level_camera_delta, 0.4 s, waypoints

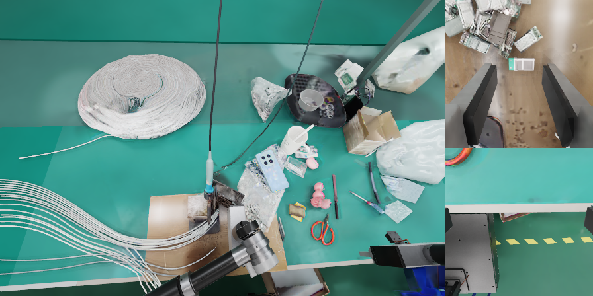R 501 655 -8, -1 100 1, 100 1 5, 82. L 78 751 41, 0 100 0, 4 0 -100, 27. Camera 773, 5 89 45, 100 -6 0

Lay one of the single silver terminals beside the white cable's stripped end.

R500500500500500500500 L498511499500500501499
